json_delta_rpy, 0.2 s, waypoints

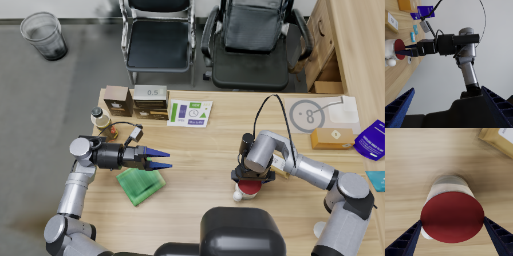R 362 -141 109, 0 0 -100, 0 -100 0, 91. L 370 157 305, 0 -100 0, 0 0 100, 103. Camera 14 54 1301, 43 2 -90, 3 -100 -1

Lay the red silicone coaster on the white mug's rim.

{"right": {"position": {"x": 0.0, "y": 0.0, "z": -4.0}, "rotation": {"roll": 0.1, "pitch": 0.4, "yaw": 0.2}, "grip": 1.00}, "left": {"position": {"x": 0.3, "y": 0.6, "z": -0.2}, "rotation": {"roll": 0.1, "pitch": 0.0, "yaw": 0.0}}}
